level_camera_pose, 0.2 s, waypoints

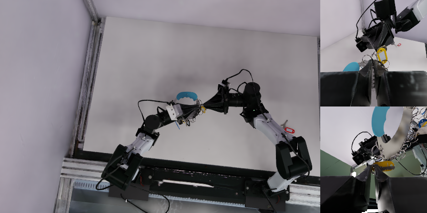R 189 1149 283, -99 10 6, 5 84 -54, 3. L 139 1153 274, 91 -19 36, 37 -2 -93, 2. Camera 1369, 0 97 23, 100 0 0
R547787321401510506505584446003 L535788319591481536537498407002

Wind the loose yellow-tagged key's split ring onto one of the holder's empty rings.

R547786320401509505505585448000 L535788319590481538539497408000
